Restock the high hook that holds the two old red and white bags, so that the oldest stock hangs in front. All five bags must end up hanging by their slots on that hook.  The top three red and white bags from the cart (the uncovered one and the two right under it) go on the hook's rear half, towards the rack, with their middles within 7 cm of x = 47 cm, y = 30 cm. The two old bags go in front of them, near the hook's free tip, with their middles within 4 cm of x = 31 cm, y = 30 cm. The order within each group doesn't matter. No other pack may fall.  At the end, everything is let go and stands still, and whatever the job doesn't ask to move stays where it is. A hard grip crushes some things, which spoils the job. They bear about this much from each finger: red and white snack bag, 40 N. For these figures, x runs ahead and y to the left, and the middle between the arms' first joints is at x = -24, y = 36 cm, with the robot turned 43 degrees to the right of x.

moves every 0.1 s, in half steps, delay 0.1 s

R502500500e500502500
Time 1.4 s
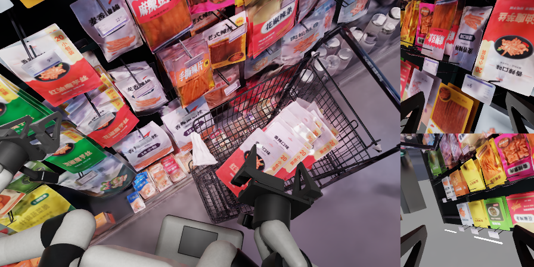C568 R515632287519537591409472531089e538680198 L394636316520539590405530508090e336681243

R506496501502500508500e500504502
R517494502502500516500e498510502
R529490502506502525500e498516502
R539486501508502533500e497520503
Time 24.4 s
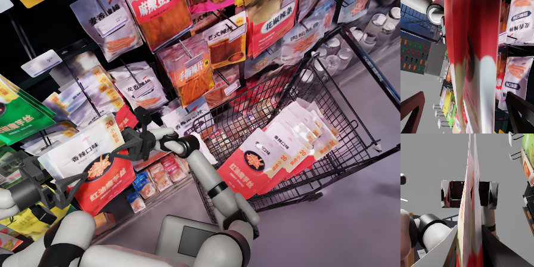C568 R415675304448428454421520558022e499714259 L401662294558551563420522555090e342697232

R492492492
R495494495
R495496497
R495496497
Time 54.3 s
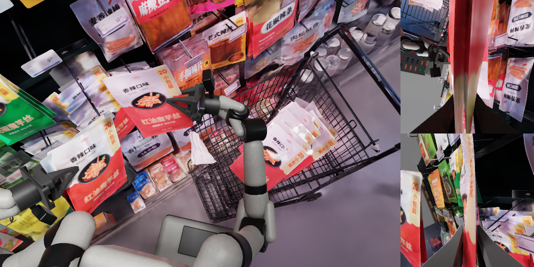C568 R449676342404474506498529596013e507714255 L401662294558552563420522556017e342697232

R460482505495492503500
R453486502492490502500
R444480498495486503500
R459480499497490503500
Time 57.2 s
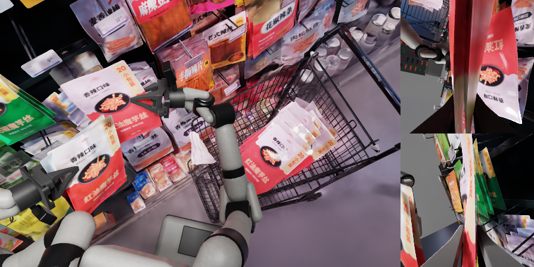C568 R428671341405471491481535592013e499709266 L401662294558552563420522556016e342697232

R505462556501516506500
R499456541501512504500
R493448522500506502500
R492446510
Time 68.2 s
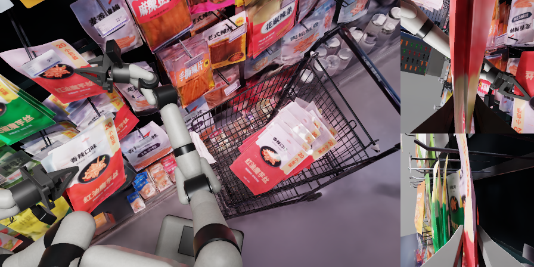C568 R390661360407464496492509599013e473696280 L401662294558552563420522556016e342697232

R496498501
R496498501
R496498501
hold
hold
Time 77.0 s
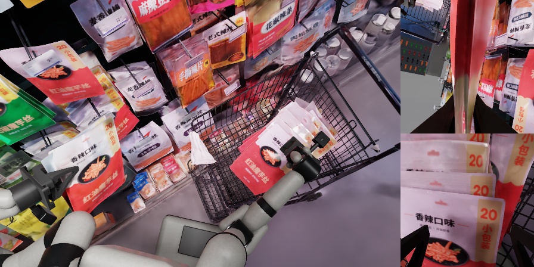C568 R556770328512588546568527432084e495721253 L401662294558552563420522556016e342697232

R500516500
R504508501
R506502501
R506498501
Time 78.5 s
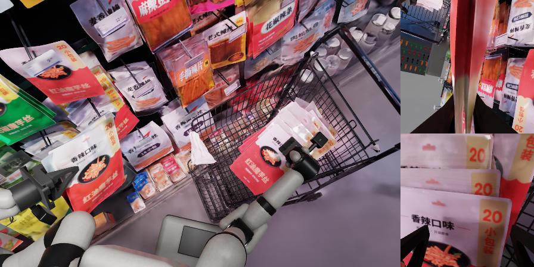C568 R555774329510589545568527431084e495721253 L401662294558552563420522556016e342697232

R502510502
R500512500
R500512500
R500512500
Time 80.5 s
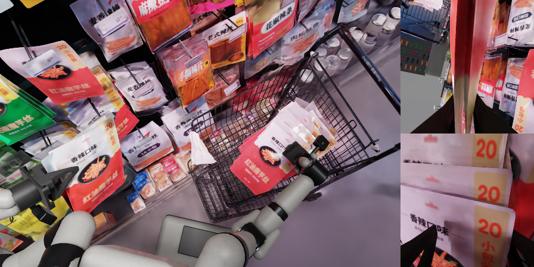C568 R555779331493583555568544442066e504719250 L401662294558552563420522556016e342697232

R497502503502500502488
R495502503502500502488
R495504503500500502488
R495504503501500504488
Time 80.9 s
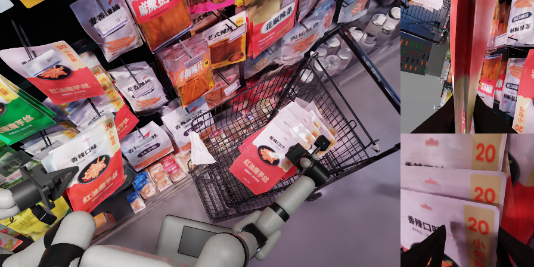C568 R555779331493583556568545442047e504719250 L401662294558552563420522556016e342697232

R495504503500500502488
R497504503500498502488
R495502503503498503488e509500494
R493500504503498505488
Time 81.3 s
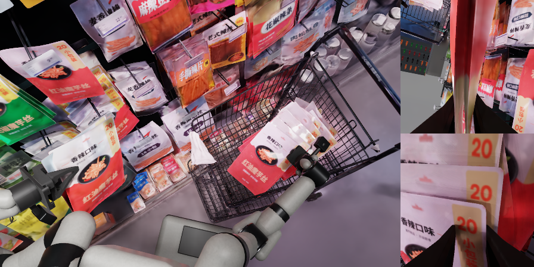C568 R555781331492583556568546442028e505719249 L401662294558552563420522556016e342697232

R488488503505498505488
R487478497505498505488
R485462497510496508488
R482460494511494512490
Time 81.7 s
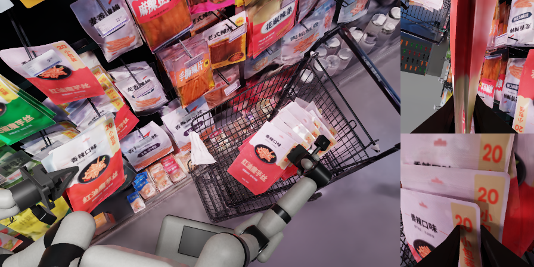C568 R554777332489580559568549446018e506720248 L401662294558552563420522556016e342697232

R479458490518492516491
R481452490523490521492
R483452488521490520494
R484448491516492515495e518502471
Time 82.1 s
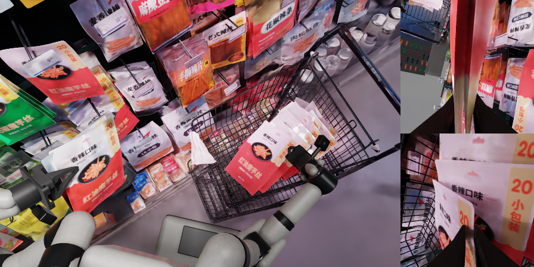C568 R549768332476569568564564458008e507721243 L401662294558552563420522556016e342697232

R493464495510496508495
R505488493
R508498492
R507498494
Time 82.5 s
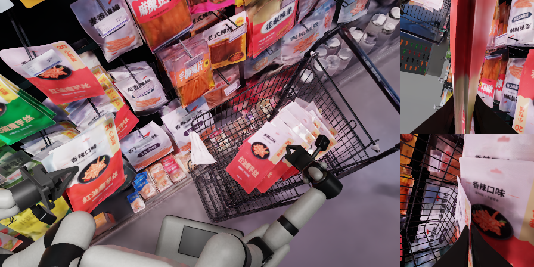C568 R546762332470563572561571465002e508721241 L401662294558552563420522556016e342697232

R507498494
R507498494500502498504
R505498495
hold
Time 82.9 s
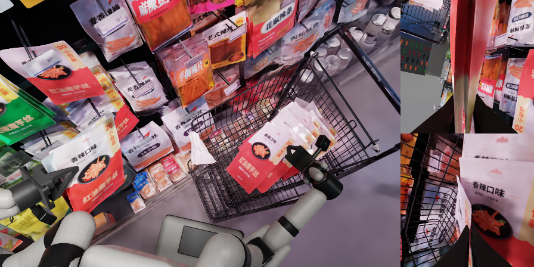C568 R547762331470563572562570464002e508722240 L401662294558552563420522556016e342697232

hold
hold
R492486512498502500500
R487470524498506500500
R480474548496516501500
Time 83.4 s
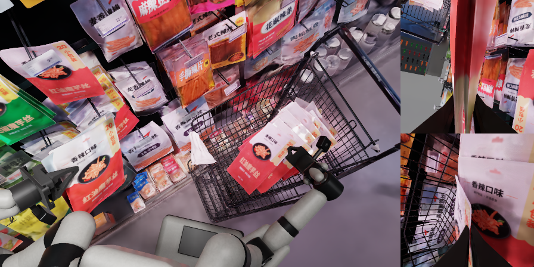C568 R547762330472565571561569461002e507721242 L401662294558552563420522556016e342697232

R476476575496526499500
R477480563500518502500
R476480565500520502500
R483486568496528499500
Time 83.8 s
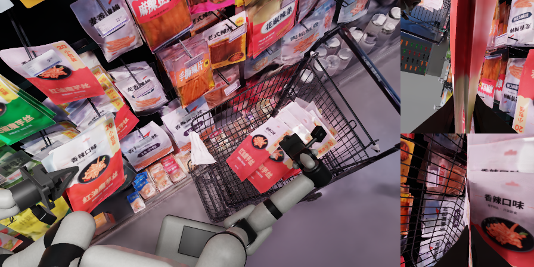C568 R544758340483568571556566450002e497719255 L401662294558552563420522556016e342697232

R477488561498520500500e452476552
R472488568502518502500e458472549
R481502570498526500500
R471500560500518502500
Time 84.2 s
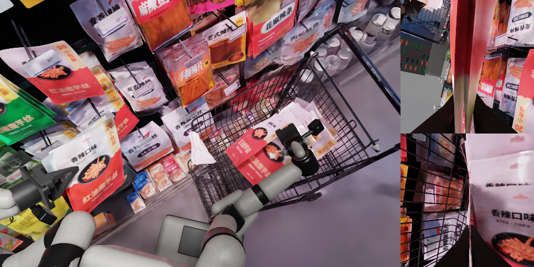C568 R544759349497572569547562437001e488715264 L401662294558552563420522556016e342697232

R467506561500514502500
R477524563500520500500e470452546
R477528559502516500500e475454543
R458518559506504501500
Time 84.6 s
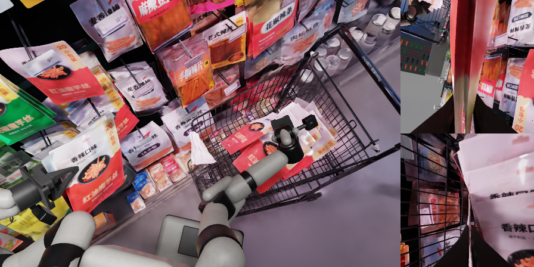C568 R543764357509575566537559428002e483708272 L401662294558552563420522556016e342697232

R466518547506502501500
R477522536505502497500
R478524530503500497514
R479520532505498497506e503482512
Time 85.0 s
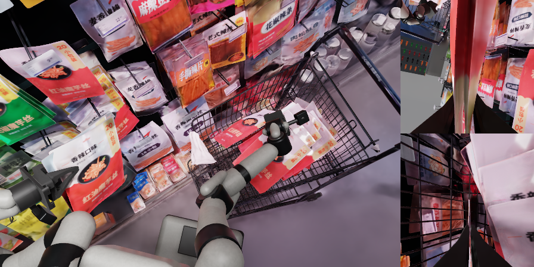C568 R539768364512574567535560428001e482704275 L401662294558552563420522556016e342697232

R480518527506498499508e503480512
R479508525
R462500523506498501515
R447504512504496501511
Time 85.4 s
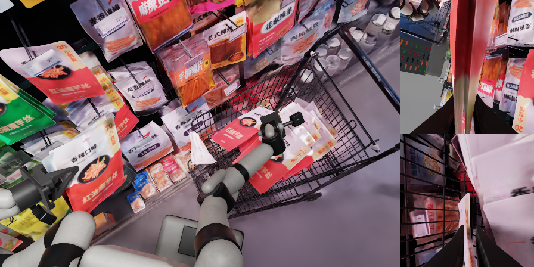C568 R537775366514574566535559427014e482703276 L401662294558552563420522556016e342697232

R428502506504496501510
R421510496503496503505
R432510497503496505500
R443502503505494505500
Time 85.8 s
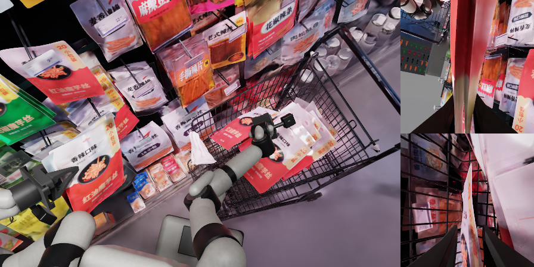C568 R530775365515573567536559428025e473705275 L401662294558552563420522556016e342697232

R453496502505494503500
R456494506503496503500
R457494508503496505500
R463494509503496503500
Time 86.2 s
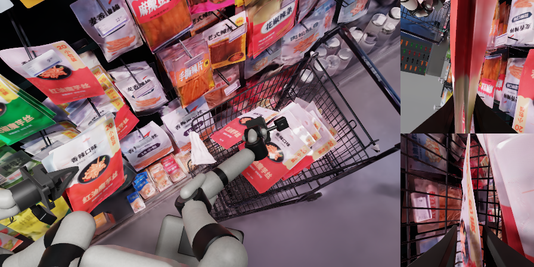C568 R523776362513573567535560428026e466706273 L401662294558552563420522556016e342697232

R471494509503496503500
R472494511505496503494
R472492511505496503494e487512489
R469492509505496503489e487516487
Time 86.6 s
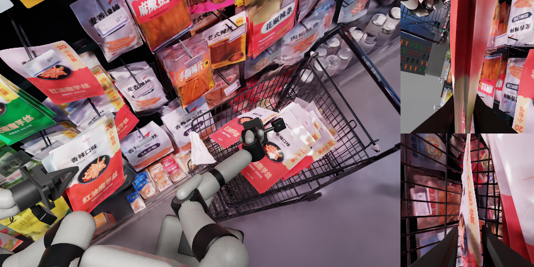C568 R521776361513573567536560428022e464707273 L401662294558552563420522556016e342697232

R470498505503496503493
R478502501500498502492
R479498509
R482496510
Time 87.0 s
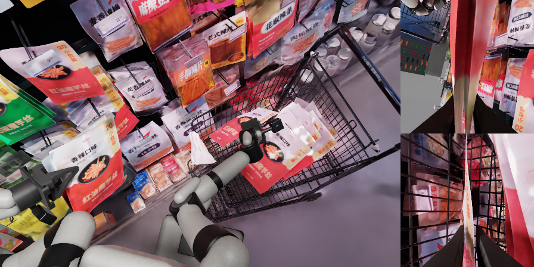C568 R519776361513573568536560429012e462709271 L401662294558552563420522556016e342697232

R485498507
R485498507
R485498507
R487498507
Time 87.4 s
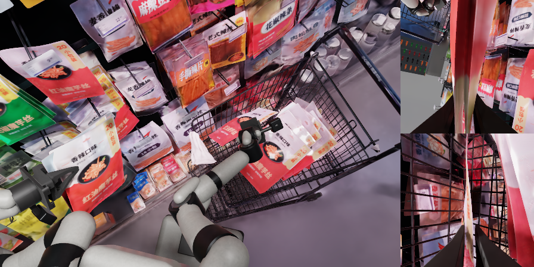C568 R518776361513572568536560429011e462709271 L401662294558552563420522556016e342697232

R489500507
R489500505
R491502504
R491502504
R490502502
R490502502
R491502504
R500466498495490497500
R509428494490484492500
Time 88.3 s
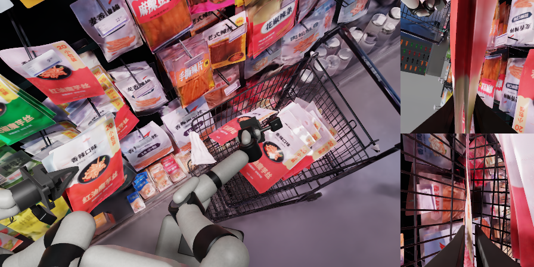C568 R517775362511573568537560429010e462708271 L401662294558552563420522556016e342697232

R523400495489482486500
R537386502494484481500
R535386508499478478500
R534394505504474474500
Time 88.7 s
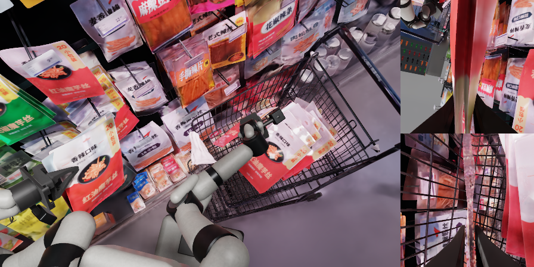C568 R518763358508579561548551428010e461707272 L401662294558552563420522556016e342697232

R538418495508472473500
R533436492511472475500
R529446493513470475500
R527450494515470476500
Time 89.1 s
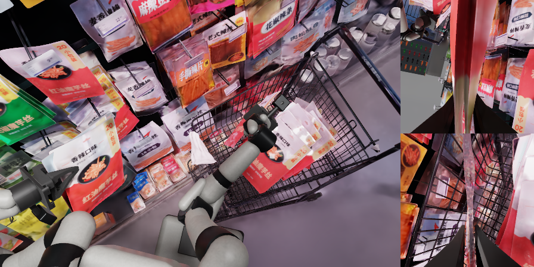C568 R522745359507574567571544445010e469714267 L401662294558552563420522556016e342697232

R523448495515470476500
R524442497517470476500
R518436500517468476500
R520440497517468476500
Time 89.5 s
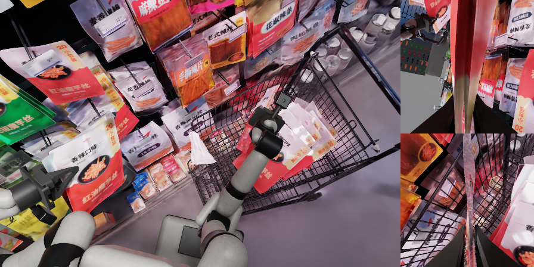C568 R524739358503568573584538462010e480721259 L401662294558552563420522556016e342697232

R517440494517468478500
R513436493522468479500
R508434490524468480500
R501436487525466484500
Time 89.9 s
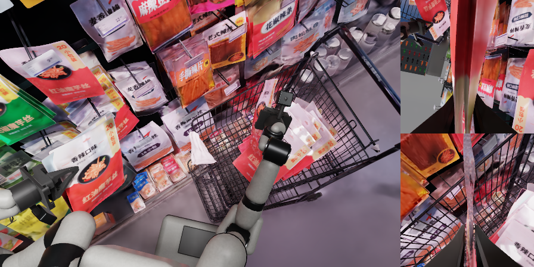C568 R526729356493558581595528488010e496723249 L401662294558552563420522556016e342697232

R496438481526468490500
R498436474529470491500e554496442
R491440471530470495500e546498442
R485444469528468498500
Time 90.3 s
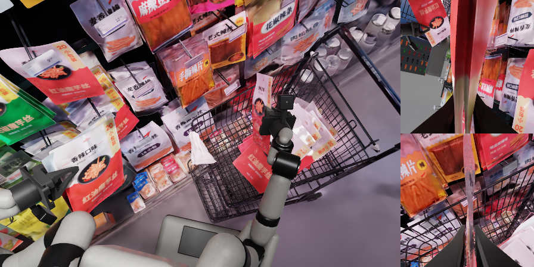C568 R524719352476544587596524514010e505724238 L401662294558552563420522556016e342697232

R483442469529470500500
R479440470531470499500
R476438468531468499500
R476442468529468500500
